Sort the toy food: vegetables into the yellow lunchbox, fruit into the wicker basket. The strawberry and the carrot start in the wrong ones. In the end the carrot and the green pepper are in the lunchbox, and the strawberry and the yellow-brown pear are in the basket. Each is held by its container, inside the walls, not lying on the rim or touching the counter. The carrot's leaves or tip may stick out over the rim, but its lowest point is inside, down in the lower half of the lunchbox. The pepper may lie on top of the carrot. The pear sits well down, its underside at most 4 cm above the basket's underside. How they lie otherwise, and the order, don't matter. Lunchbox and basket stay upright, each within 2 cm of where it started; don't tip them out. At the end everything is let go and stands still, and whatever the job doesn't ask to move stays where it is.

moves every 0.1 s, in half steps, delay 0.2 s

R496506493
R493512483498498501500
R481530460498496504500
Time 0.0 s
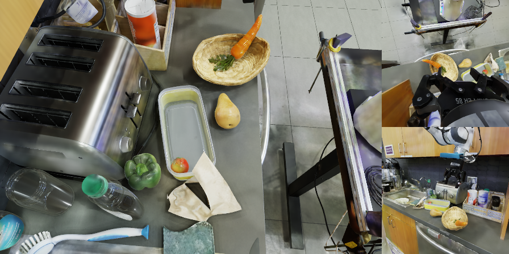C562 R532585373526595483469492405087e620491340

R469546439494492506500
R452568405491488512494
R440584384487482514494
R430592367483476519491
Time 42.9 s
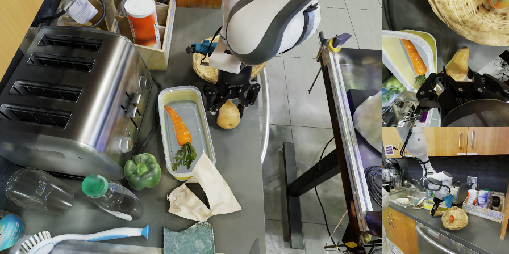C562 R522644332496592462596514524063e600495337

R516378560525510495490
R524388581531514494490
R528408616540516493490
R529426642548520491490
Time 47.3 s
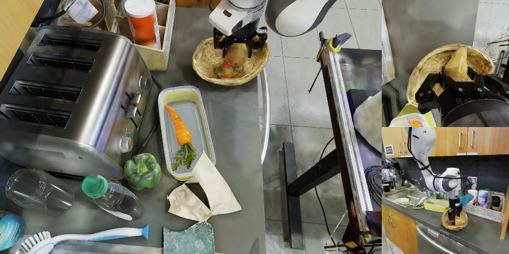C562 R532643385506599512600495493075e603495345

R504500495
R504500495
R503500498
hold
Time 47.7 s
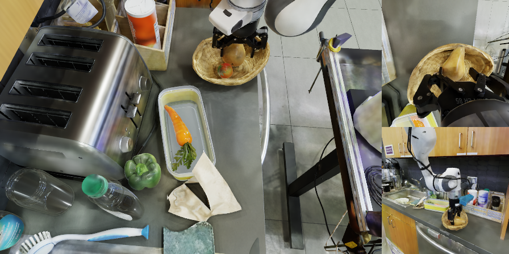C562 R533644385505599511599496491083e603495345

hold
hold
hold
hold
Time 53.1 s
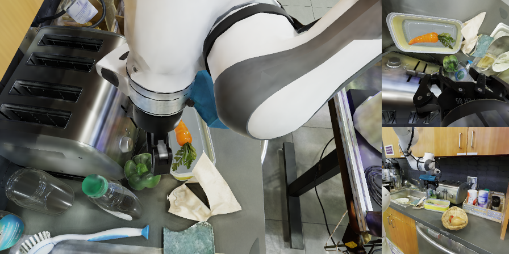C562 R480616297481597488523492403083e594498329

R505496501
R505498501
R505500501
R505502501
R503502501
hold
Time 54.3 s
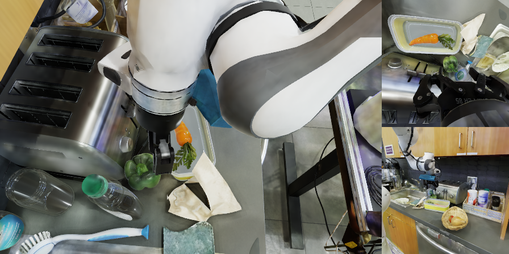C562 R481615297481598488522492403083e594497329

R464576491502502503500
R456596488
R452606484
R454590485
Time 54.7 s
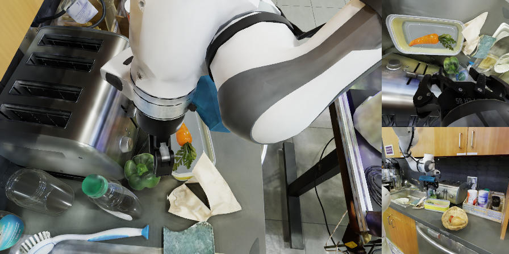C562 R480620297481598490522494403083e592499328

R455568487
R461540488
R465522492
R471512494
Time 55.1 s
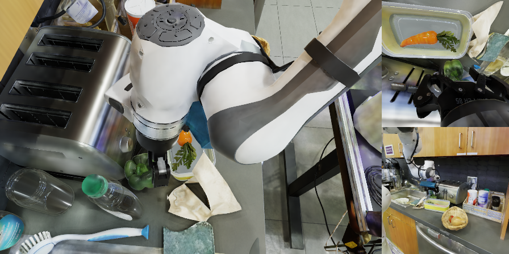C562 R478631296481598490521494402083e584503327

R475508493
R478510494
R478512494
R481512495
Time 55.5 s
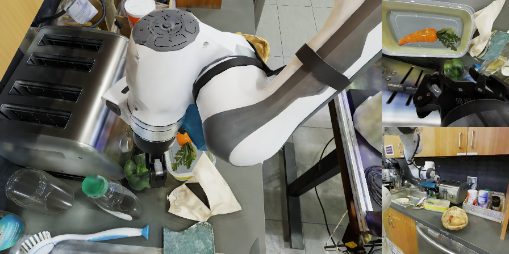C562 R476632296481598490521494402083e582504327

R485510497
R492508498
R496502500
hold
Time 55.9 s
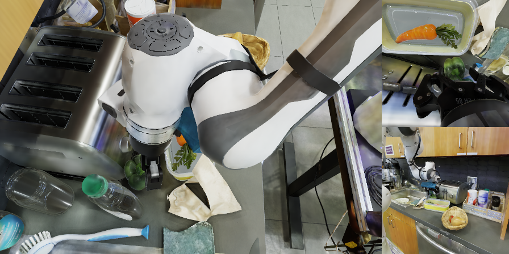C562 R474633295480597490521494402083e581505327

R503496501
R504496500
R504496500
R504496500
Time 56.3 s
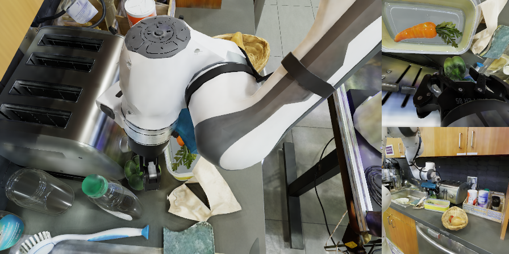C562 R473634295480597490521494402083e579506327

R505496501
R504496502
R504496502
R504496502
R501506502
R498514501
R495532499
R489548497
R487554494
R484552493
R484538493
R483524494
R484514496
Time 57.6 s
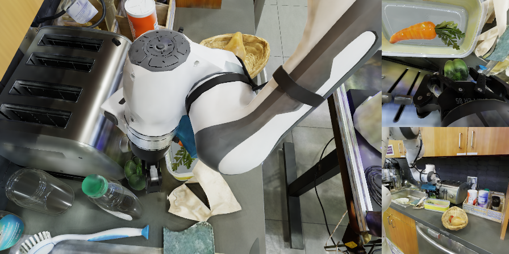C562 R474639295480597490521494402083e577508326

R486510496
R488510495
R489512497
R491512496
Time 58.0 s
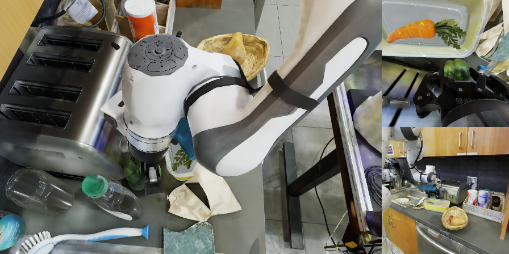C562 R473640295480597490521494402083e576509326

R492510498
R495506499
hold
hold
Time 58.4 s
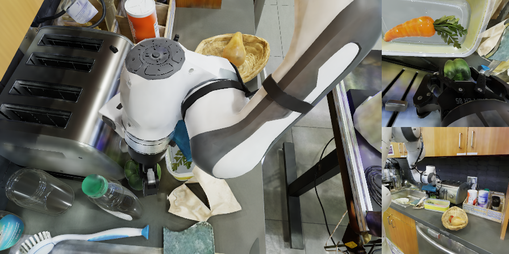C562 R472642294480597490521494402083e575510326

hold
R503496501
R503498501
R503498501
R503498501
R503498501
R503498501
R503498501
R503498501500500500460
R503498501500500500460
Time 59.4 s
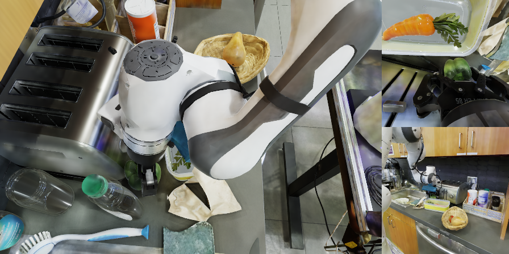C562 R471642294480597490521494402083e574511326

R503498501500500500460
R504498500500500500460
R503500501500500500460
R503500501500500500460
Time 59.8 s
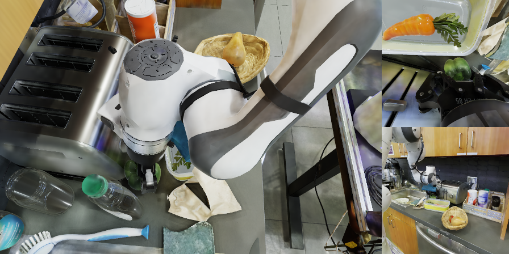C562 R471642294480597490521494402067e574510326

R503500501500500500460
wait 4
R507490500
R509480499
R519452496
R524422493502500499490
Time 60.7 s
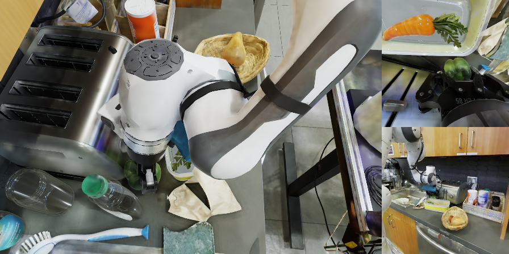C562 R471642294480597490521494402067e575510326

R538384494507502496490
R548354495512502493490
R561344509517502490490
R569348523520502491490
